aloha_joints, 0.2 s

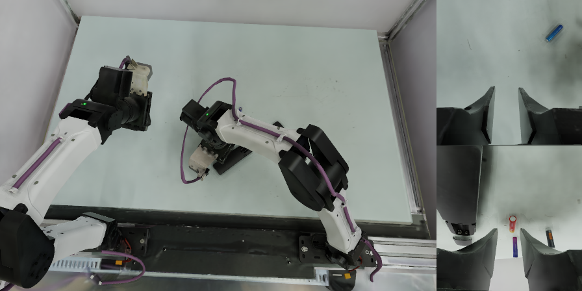R joints 53 128 97 -57 12 -96, 319 1 24, 19 -10 -98, 51 86 1, 34. L joints -13 77 55 -33 -1 0, 312 240 126, 56 -11 -82, -20 -98 -1, 33. Camera -27 21 821, 36 1 -93, 5 -100 1
[-0.222, 1.345, 0.961, -0.577, -0.009, -0.007, 0.36, 0.917, 2.238, 1.695, -0.995, 0.201, -1.682, 0.36]

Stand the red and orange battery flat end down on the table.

[-0.222, 1.345, 0.961, -0.577, -0.009, -0.007, 0.37, 0.915, 2.274, 1.704, -0.980, 0.197, -1.675, 0.36]
